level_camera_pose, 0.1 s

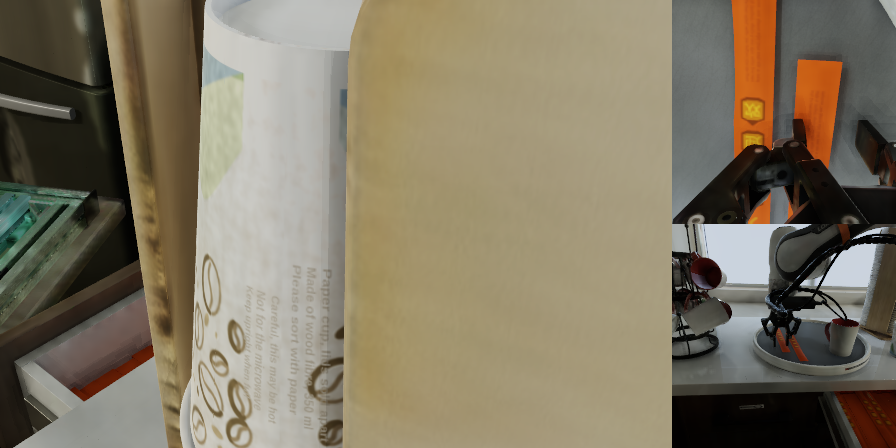R 250 445 773, 0 100 0, 53 0 85, 39. Camera 483, 0 53 85, 100 0 0
R563611443500600500553500585039

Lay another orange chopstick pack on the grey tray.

R560605444501600500554500584038
